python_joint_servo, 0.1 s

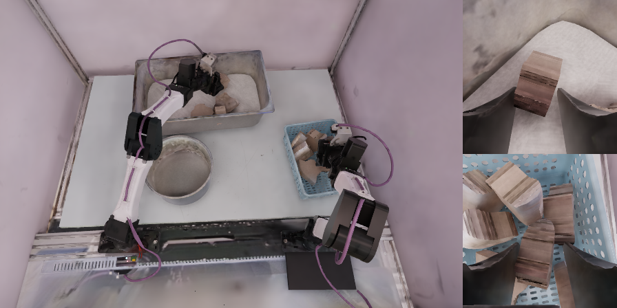R joints -23 72 25 9 -17 -15, 306 -394 69, 81 -3 -59, -1 -100 3, 59. L joints -18 152 128 -1 25 6, 638 22 84, 65 -66 -37, -69 -72 8, 53. Camera -158 -29 966, 46 -1 -89, -1 -100 1
right.servo_j([-0.409, 1.263, 0.439, 0.149, -0.303, -0.268])
right.gripper.move(0.059)
left.servo_j([-0.322, 2.655, 2.235, -0.017, 0.433, 0.108])
left.gripper.move(0.053)

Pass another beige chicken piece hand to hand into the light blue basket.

right.servo_j([-0.411, 1.274, 0.438, 0.158, -0.332, -0.248])
left.servo_j([-0.322, 2.655, 2.235, -0.018, 0.430, 0.107])
left.gripper.move(0.034)
